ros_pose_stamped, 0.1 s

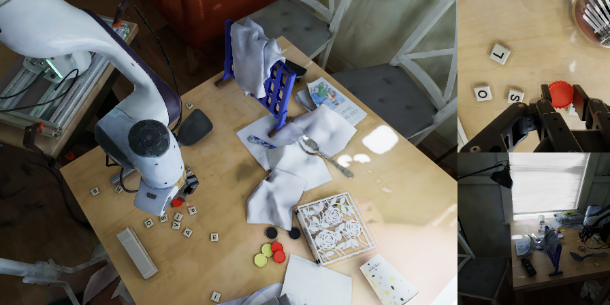R 526 -341 39, -2 -1 -100, 72 69 -2, 31. Camera 738 -534 820, -14 43 -89, 95 30 0
pose: {position: {x: 0.5259, y: -0.3412, z: 0.0391}, orientation: {x: -0.393, y: -0.919, z: 0.009, w: 0.009}}
gripper: {position: 0.0305}

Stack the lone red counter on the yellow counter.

pose: {position: {x: 0.5263, y: -0.3392, z: 0.0417}, orientation: {x: -0.396, y: -0.918, z: 0.002, w: 0.005}}
gripper: {position: 0.0004}
